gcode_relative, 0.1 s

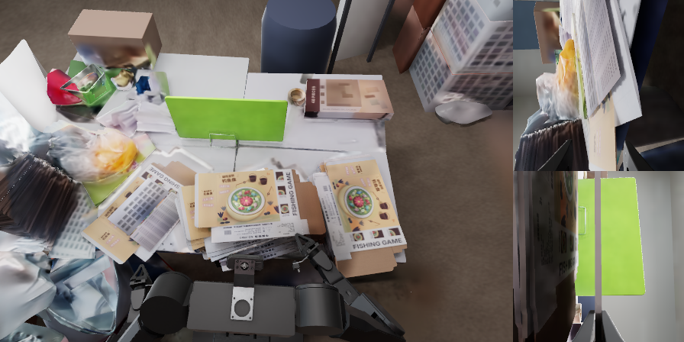R 337 -198 147, 75 67 0, 0 0 100, 4. L 185 463 52, 94 24 -24, -23 -6 -97, 33. Camera -101 -35 1410, 51 2 -86, 5 -100 1

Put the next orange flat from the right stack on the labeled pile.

T1 G91 G1 X4.6 Y3.2 Z1.1 A0.2 B-0.3 C1.5 S0.0
T2 G91 G1 X0.0 Y0.0 Z0.0 A0.0 B0.0 C0.0 S33.9
